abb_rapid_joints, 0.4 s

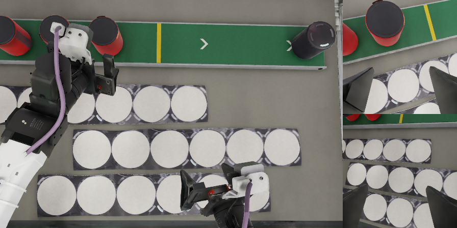R joints 53 60 60 -33 32 36, 248 -104 263, 84 25 -48, 13 -95 -27, 91. L joints -18 104 86 -18 1 -8, 487 143 182, 75 -27 -60, -24 -96 14, 91. Camera 303 -12 878, 10 -3 -99, 1 -100 3
T_ROB_R: MoveAbsJ [52.6,59.6,60.2,-33.4,32.0,35.8], vmax, fine, tool0;
T_ROB_R: g_MoveTo 91.2;
T_ROB_L: MoveAbsJ [-17.8,104.2,86.1,-18.2,1.3,-8.1], vmax, fine, tool0;
T_ROB_L: g_MoveTo 90.7;

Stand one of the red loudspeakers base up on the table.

T_ROB_L: MoveAbsJ [-16.0,114.3,97.6,-20.7,0.9,-3.0], vmax, fine, tool0;
